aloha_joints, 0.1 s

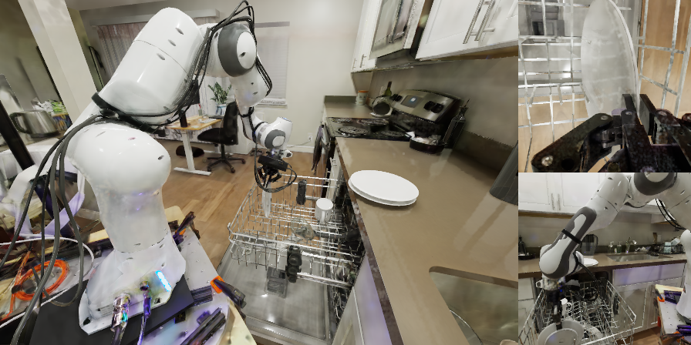R joints 18 41 3 -106 15 139 -31, 551 251 -136, -18 16 -97, -63 74 24, 7. Camera 26 -415 358, 52 72 -45, 81 -59 0
[0.319, 0.719, 0.052, -1.842, 0.266, 2.432, -0.543, 0.09]

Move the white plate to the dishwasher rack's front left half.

[0.289, 0.746, 0.077, -1.823, 0.297, 2.453, -0.586, 0.00]
